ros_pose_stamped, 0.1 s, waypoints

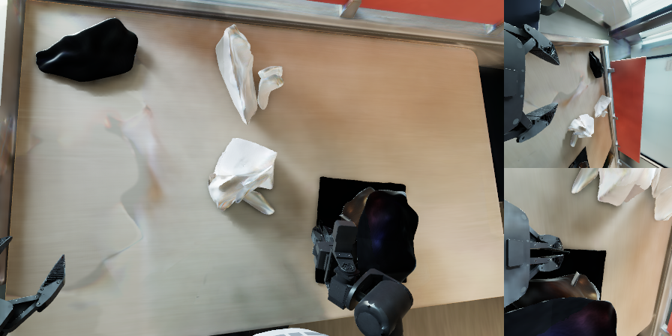R 259 -236 19, 47 -24 -85, -13 -97 20, 9. L 273 434 230, 75 -35 -57, -40 -92 4, 92. Camera 306 194 919, 15 -24 -96, -4 -97 24
right_pose: {position: {x: 0.2592, y: -0.2363, z: 0.0189}, orientation: {x: 0.961, y: -0.038, z: 0.248, w: 0.114}}
right_gripper: {position: 0.0088}
left_pose: {position: {x: 0.2725, y: 0.4340, z: 0.2295}, orientation: {x: 0.869, y: -0.172, z: 0.452, w: 0.110}}
left_gripper: {position: 0.0924}

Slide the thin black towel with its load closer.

right_pose: {position: {x: 0.2675, y: -0.2236, z: 0.0199}, orientation: {x: 0.961, y: -0.038, z: 0.250, w: 0.114}}
right_gripper: {position: 0.0000}
